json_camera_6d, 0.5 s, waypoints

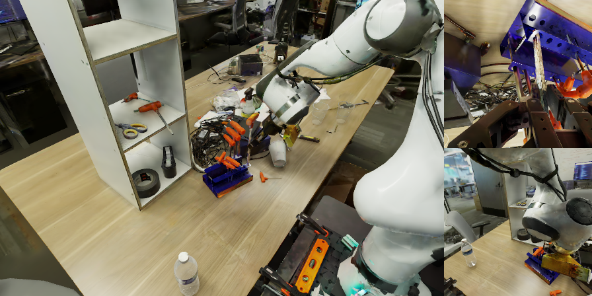R 123 -12 1059, -52 57 64, -45 45 -77, 10. Camera 855, 0 -76 -65
{"arm": {"position": [0.123, -0.012, 1.059], "rotation": [0.725, 0.689, -0.022, -0.454, 0.453, -0.767], "gripper": 0.010}}

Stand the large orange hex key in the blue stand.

{"arm": {"position": [0.116, -0.004, 1.056], "rotation": [0.768, 0.641, 0.005, -0.450, 0.544, -0.708], "gripper": 0.000}}
